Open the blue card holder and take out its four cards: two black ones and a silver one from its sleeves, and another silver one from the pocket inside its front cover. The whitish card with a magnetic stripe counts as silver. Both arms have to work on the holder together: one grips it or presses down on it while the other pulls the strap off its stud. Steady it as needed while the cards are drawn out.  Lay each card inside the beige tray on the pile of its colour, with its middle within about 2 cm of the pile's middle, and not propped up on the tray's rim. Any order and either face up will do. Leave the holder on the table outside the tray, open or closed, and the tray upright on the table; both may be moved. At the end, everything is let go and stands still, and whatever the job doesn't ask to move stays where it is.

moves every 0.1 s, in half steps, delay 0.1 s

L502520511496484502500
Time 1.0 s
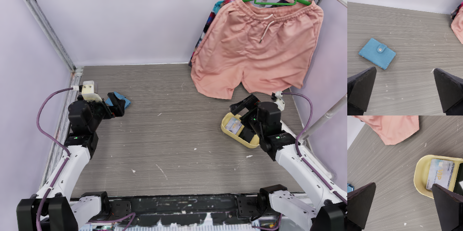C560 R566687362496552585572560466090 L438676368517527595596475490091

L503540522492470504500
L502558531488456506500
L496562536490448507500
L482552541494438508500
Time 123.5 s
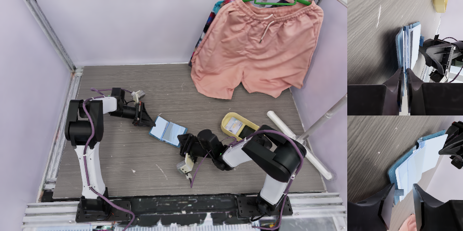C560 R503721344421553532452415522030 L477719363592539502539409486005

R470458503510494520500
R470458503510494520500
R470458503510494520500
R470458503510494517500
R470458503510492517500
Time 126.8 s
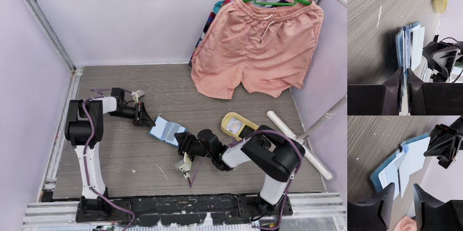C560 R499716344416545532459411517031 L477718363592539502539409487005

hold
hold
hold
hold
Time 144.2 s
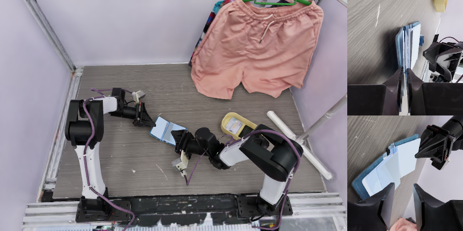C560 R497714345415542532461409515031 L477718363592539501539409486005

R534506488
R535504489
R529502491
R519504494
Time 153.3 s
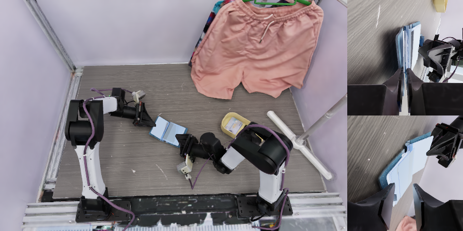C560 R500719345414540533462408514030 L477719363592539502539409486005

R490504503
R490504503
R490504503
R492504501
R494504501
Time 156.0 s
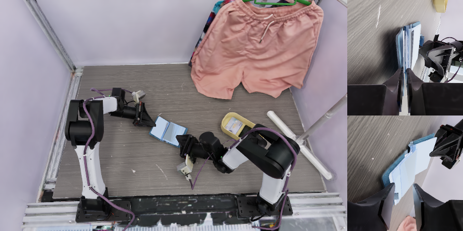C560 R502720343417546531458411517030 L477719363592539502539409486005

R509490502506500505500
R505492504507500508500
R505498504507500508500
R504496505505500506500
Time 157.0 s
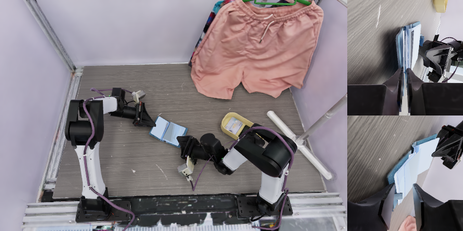C560 R502721342416544532459410516030 L477719363592539502539409486005

R507498500
R504498501
R502498501
hold
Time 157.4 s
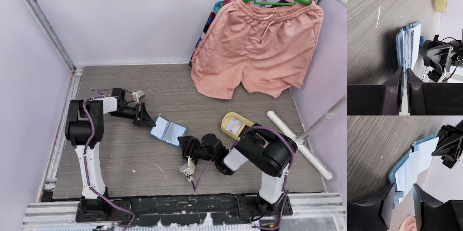C560 R503721342416544531459410516030 L477719363592539502539409486005

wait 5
R500498503
hold
R495498504
R490498507
R486498509
R482498511
R478498513
R476498512
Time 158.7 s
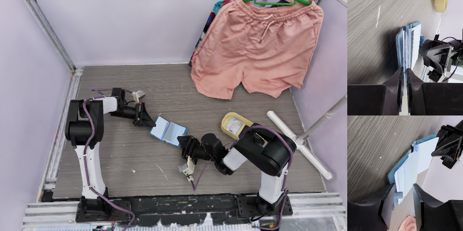C560 R502721343416543532460410515030 L477719363592539502539409486005

R477498511
R480498510
R480496510
R480498510
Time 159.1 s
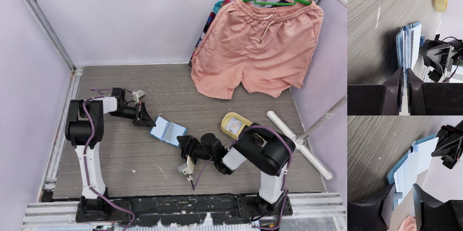C560 R502721343416543532459410515030 L477719363592539502539409485005

R480498510
R480496510
R480498510
R480498510
R480496510
R480498510
R480498510
R480496510
R480498510
R480498510
R480498510
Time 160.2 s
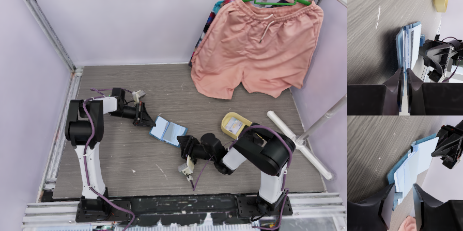C560 R502721343416543532459410515030 L477719363592539502539409485005

R480498510
R480498510
R480498510
R481496509
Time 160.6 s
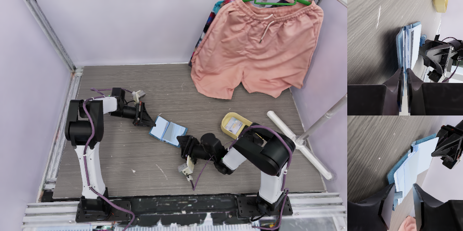C560 R502721343416543532459410515030 L477719363592539502539409485005

R481498509
R481498509
R481496509
R478496506
R478494503
R477494501
R477494498
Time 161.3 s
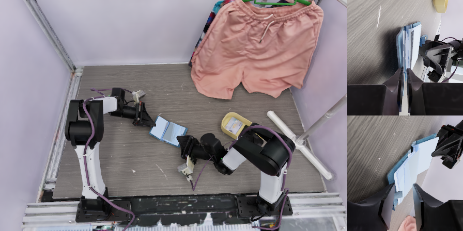C560 R502721343416544532459410515030 L477719363592539502539409486005

R476494499
R474494501
R472494502
R469492502
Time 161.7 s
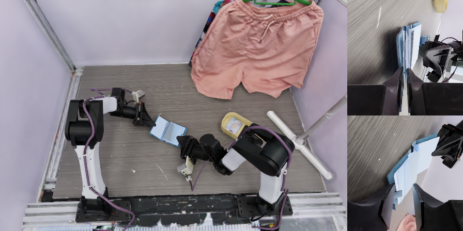C560 R502721343417544534459410515030 L477719363592539502539409486005

R470492503
R470492503
R470492503
R472492502
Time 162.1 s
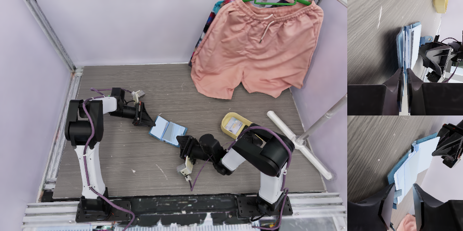C560 R502721343417544534458410515030 L477719363592539502539409486005

R472492502
R472492502
R472492502
R472492502
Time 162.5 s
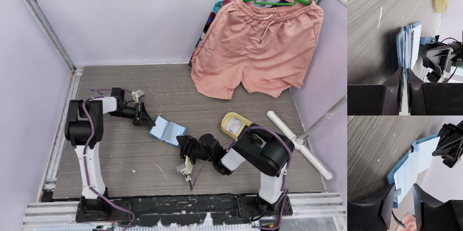C560 R501721343417544534458410515030 L476719363592539502539409486005

R472492502
R473492500
R473492500
R473492500
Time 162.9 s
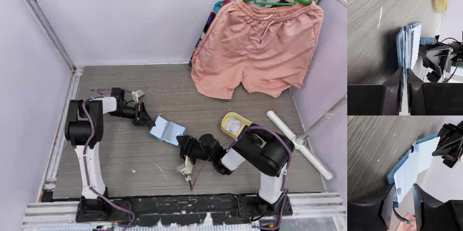C560 R501721343417544534458410515030 L476719363592539502539409486005

R473492500
R472492502
R482492497
R492492494498496506500
R502492491498496506500
R510492490498496506500
R509492487498496506500
R503486490498496506500
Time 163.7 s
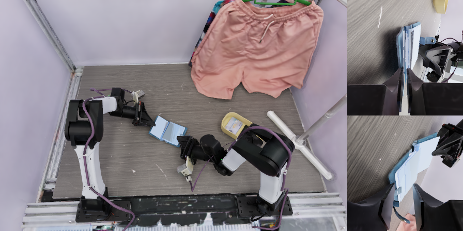C560 R502721343417544534459410515030 L476719363592539502539409486005

R499480492498496506500
R498476493500496507500
R498472493500496507500
R494478495500496507500
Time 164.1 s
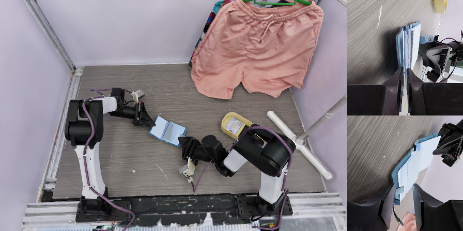C560 R504721342417544534459410515030 L477719363592539502539409487005

R490484497501496508500
R484484501500498510500
R484484501500498510500
R484484501500498510500
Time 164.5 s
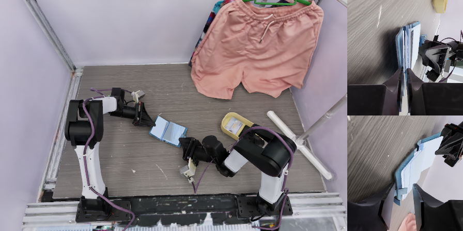C560 R504722341417544533458410515030 L477718363592539502539409487005

R487484501501498508500
R487484501501498508500
R489484502500498507500
R489484502500498507500
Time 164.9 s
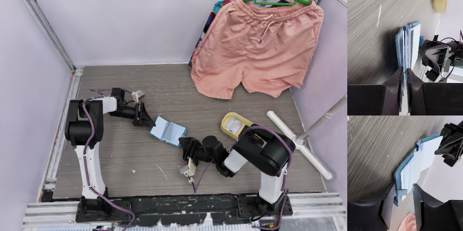C560 R504722342417544534459410515030 L477718363592539502539409487005

R489484502500498507500
R487484501500498507500
R489484502500498507500
R490484503502498507500
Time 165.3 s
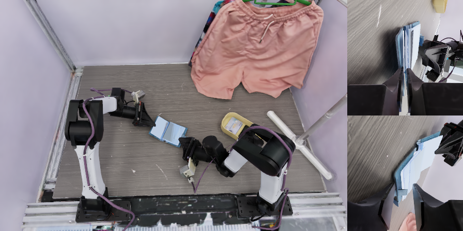C560 R504722342417544534459410516030 L477718363592539502539409487005

R490486503504496505500
R490486503504496505500
R490486503504496505500
R490486503505498504500
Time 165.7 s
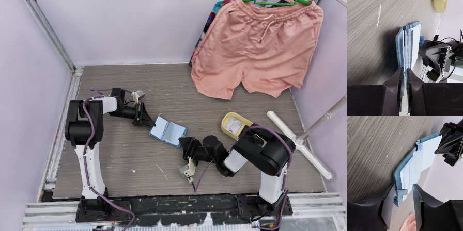C560 R504722341416543533460410517030 L477718363592539502539409487005

R490486503505498504500
R490486503505498504500
R492486504
R492486504
R492488504
R492488504
R492488504
R493488502
R493488502
R493488502
R493488502
R493488502
R493488502
R493488502
R493490502
R493490502
R494490501
R494490501
R494490501
R496490502
R496490502
R496490502
R496490502
R496490502
R492490504
R489490505
R486492505
R482492507
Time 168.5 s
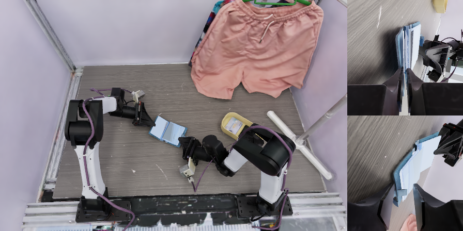C560 R504722342416543532460410517031 L476719363592539502539409486005

R481492509
R479494512 L501500496
R479494512 L503500492
R478494513 L505500489493502500495
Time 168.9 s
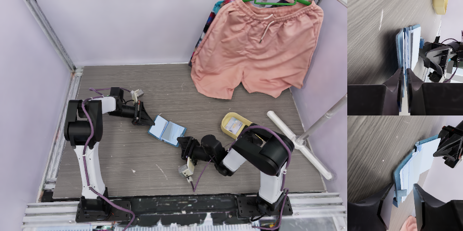C560 R502722342416543532460410516031 L476718365592539504539409484005

R478496513 L508500489493502500495
R475496514 L509502487493502500495
R479496512 L512502484491504498495
R483496513 L514502481488504499495
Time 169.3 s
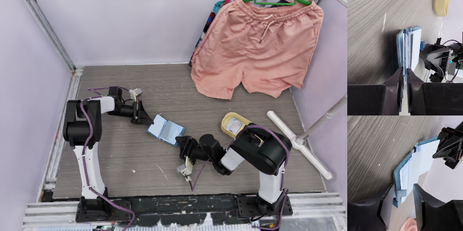C560 R500722342415543531460410516032 L474718366592539506540410482005

R487496511 L517502477488504499495
R487496511 L517502477487504498495
R487496511 L517502477487506498495
R490496510 L518502476487506498495
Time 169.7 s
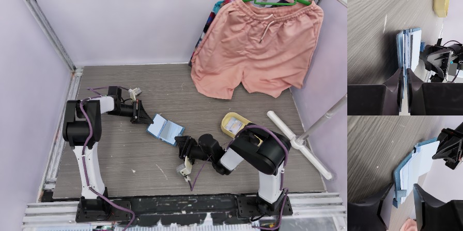C560 R500722343415543531460410516032 L474718366592539507540410481005

R490496510 L518502476487506498495
R490496510 L518502476487506498495
R490496510 L518502476487506498495
R490496510 L518502476487506498495
R490496510 L518502476487506498495
R490496510 L518502476487506498495
R490496510 L518502476487506498495
R498496506 L518502476487506498495
R505496504 L518502476487506498495
R513496499 L518502476487506498495
R521496495 L518502476487506498495
R529496491 L518502476487506498495
R535498489 L518502476487506498495
R535478489498504496500 L518502476487506498495
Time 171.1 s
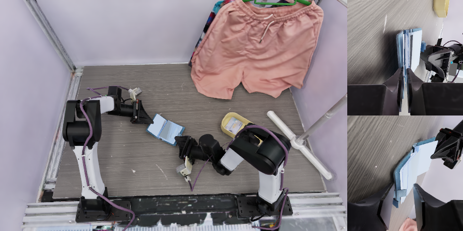C560 R500721342415541532461409515032 L474718366592539507540410481005

R535458493495504489500 L515504479488504499495
R531436498495506486500 L509504484491502498495
R532434501493506482500 L507504488491502498495
R537498500482510464469 L498504496
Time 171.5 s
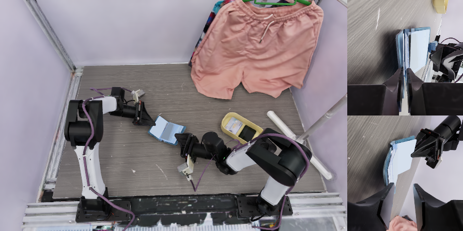C560 R499706341411534531467406508032 L478718363592539502539409485006

R550564499469514445469 L486504509
R557606500462516433480 L483504517507494498495
R562616496460518429500 L483502517508496499495
R566606494465518430500 L483506517509496502495
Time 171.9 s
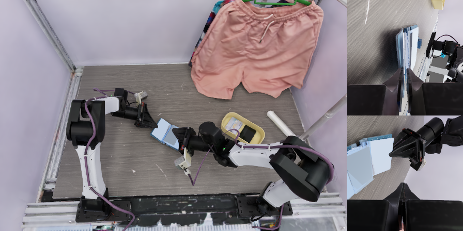C560 R496698343413542528459409509000 L479718360593538499538408489005

R566596494468518429500 L488504516509498502495
R569594494469516430500 L495502514509498502495
R574594494469516428500 L499500512508500503495
R578602492467516426500 L500500510508500503495
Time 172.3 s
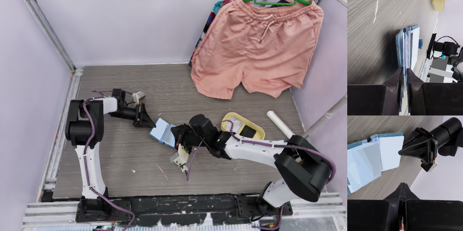C560 R494699345422557525445418515000 L477718362593538500537408489005

R581608487467516424500 L500500507
R583606484467516424500 L500500507
R585600483468516422500 L500500507
R586594484470514423500 L500500507
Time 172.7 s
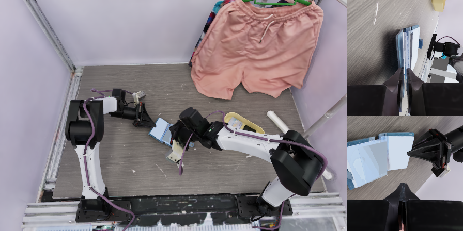C560 R494701346432570522433429521000 L477718362593538501537408488005

R589590483470514423500 L500500507
R594588480471514422500 L500500507
R597584479471514422500 L500500507
R598580478471512422500 L500500507
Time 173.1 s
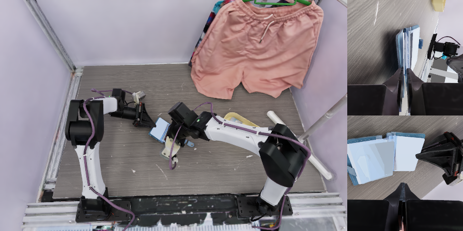C560 R492704348448584517421445527000 L477718362593538501537408488005

R601574477471512422500 L501500506
R602570476472510420500 L499500504
R603566474472510420500 L499500504
R606562471472510420500
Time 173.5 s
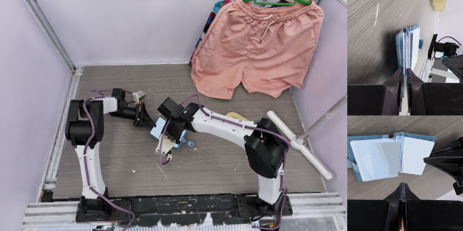C560 R491706350464592511413462530000 L477718362593538501538408487005

R607558472472510420500
R610560472476508428500
R610560472481508439500
R611558467483508445500
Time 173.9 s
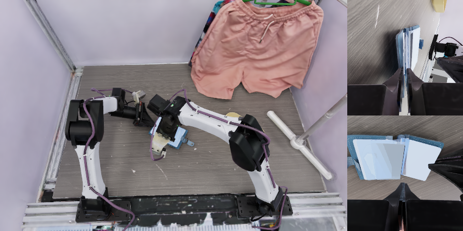C560 R491709351478597506408477532000 L477718363592538501538408486005

R602554473485508452500
R595556475486508455500
R593560479488508456500
R591554477486508458500
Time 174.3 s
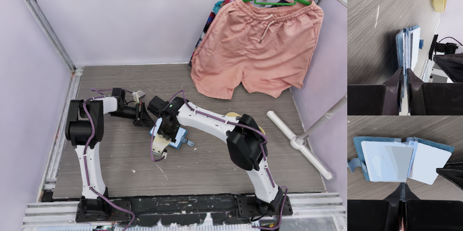C560 R492711350482598504407481532000 L477718363592538501538408486005

R591548477488508459500
R590544479490508460500
R590542479490508460500
R590542479490508460500
R591542477490508460500
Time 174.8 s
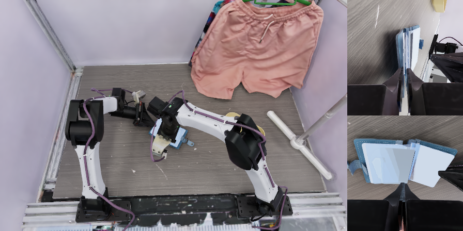C560 R493712350483598504407482532000 L477718363592538501538409486005

R587542477488508462500
R578534478488508466500
R559518481491506476500
R541504485492504484500
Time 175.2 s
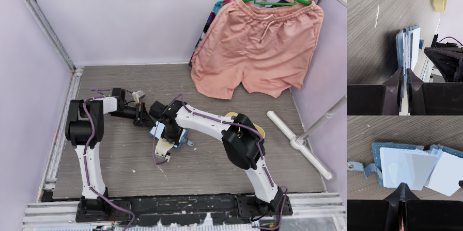C560 R499717349494600502406494534000 L477718363592538501538409486005

R527496487494502491500
R513492492496500495500
R504492495
R497492498
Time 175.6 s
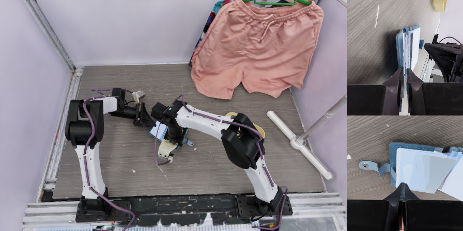C560 R503718347500600500407500536000 L477718363592538502538409486005

R494492501
R492492501
R490494503
R492494504
R494492505
R494494505
R492494504
R492494504
R493500502502504504500
R492506501502508504500
R491512496502510504500
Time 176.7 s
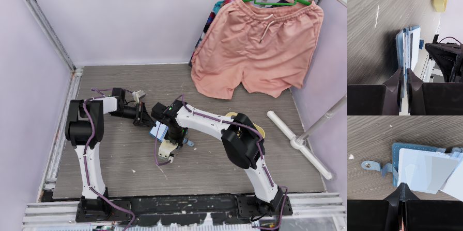C560 R504718347501600499407501536000 L477718363592538502538409486005

R493518492502514504500
R494524488500514503500
R496530485499514502500
R497526483497510500500
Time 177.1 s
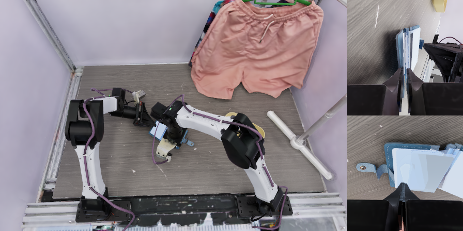C560 R503719348498600501409498541000 L477718363592538502538409486005

R497528483498506499500
R499532484
R502538484
R503540485
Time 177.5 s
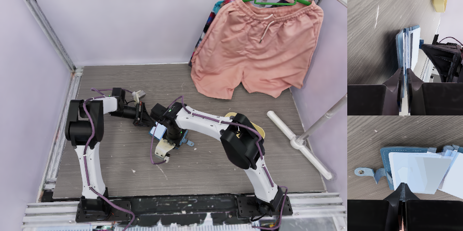C560 R502720348497600502410496544000 L477718363592538502538409486005

R503538485
R505534484495502496500
R505530484495502496500
R507530483495500494500
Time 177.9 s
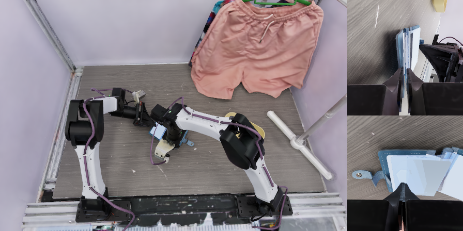C560 R502721348496600503410495544000 L477718363592538502538409486005

R506528485495500494500
R506528485495500494500
R506528485495500494500
R507524488495500496500
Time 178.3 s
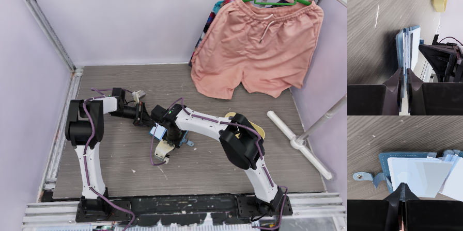C560 R502722347497600502411496544000 L477718363592538502538409486005

R503516492
R502510497
R502508497
R504508495
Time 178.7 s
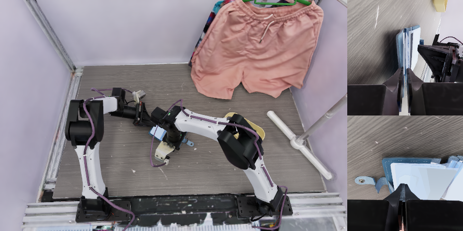C560 R502724346498600502411497545000 L477719363592539502538409485005

R504508495
R504508495
R502508497
R504508495
R504508495
R504508495
R502508497
R498508499
R494508501
R490508503
R486508505
R482508507
R479508509
R480508507
R481508506
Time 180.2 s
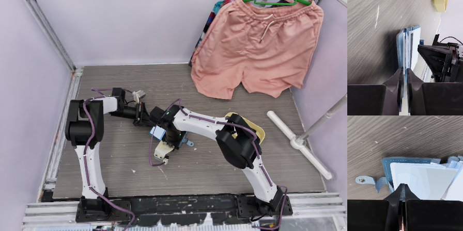C560 R502724346500600500411500545000 L477719363592539502539409485005

R481508506
R481508506
R481508506
R481508506
R481508506
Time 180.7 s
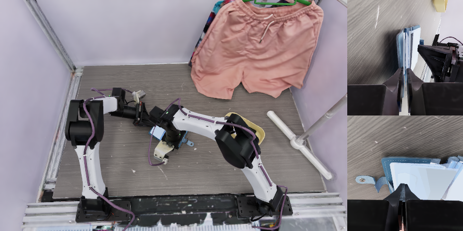C560 R502724346501600500411501546000 L477719363592539502539409485005

R481508506
R481508506
R481508506
R481508506
R482508507
R482508507
R481508506502498504514
R481508506502498504510
R481508506501498506509
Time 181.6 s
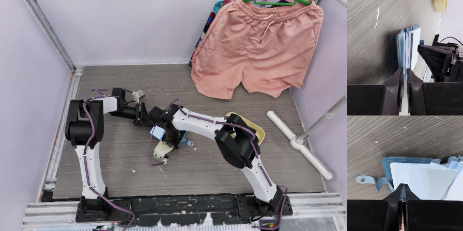C560 R502724346502600500411502546006 L477719363592539502539409486005

R477510508501496508500
R477510508501496508500
R477510508501496508500
R478510506501496508500
R478510506501496508500
R477510508501496508500
R478510506501496508500
R480508507501496508500
R480508507501496508500
R478508506501496508500
R480508507501496508500
R480508507501496508500
R480508507501496508500
R478510506501496508500
R478508506501496508500
R478508506501496508500
R480508507501496508500
R480508507501496508500
R480504507501496508500
R478500506501496508500
R478494506501496508500
R480490507501496508500
R480486507501496508500
R478480506501496508500
R478476506501496508500
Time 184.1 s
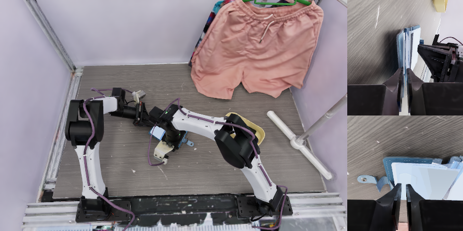C560 R503724346502600500411502546009 L477719363592539502539409486005

R478472506501496508500
R477468508501496508500
R477464508501496508500
R477458508503496510500
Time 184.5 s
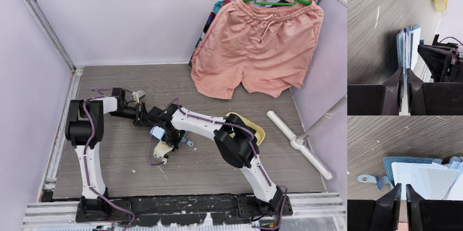C560 R503724346503600499411504546009 L477719363592539502539409486005

R476450509505498511500
R476452509505496511500
R475456511505496511500
R476462509505496511500
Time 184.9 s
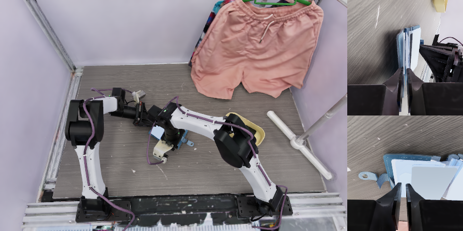C560 R502722346504600498411504546009 L477719363592539502539409486005

R477466508505496511500
R477468508505496511500
R477468508505496511500
R480470507505498511500
